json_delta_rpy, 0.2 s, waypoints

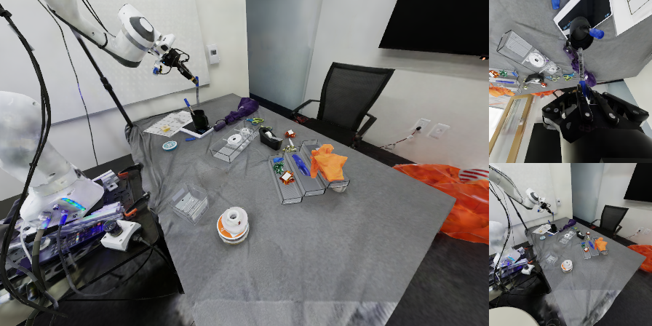R 620 260 296, 57 -13 -81, 29 95 5, 16. Camera 314 -653 535, 39 62 -67, 82 -58 -6

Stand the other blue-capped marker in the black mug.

{"arm": {"position": {"x": 0.0, "y": 0.0, "z": -70.0}, "rotation": {"roll": 0.0, "pitch": 0.1, "yaw": 0.2}, "grip": 0.00}}
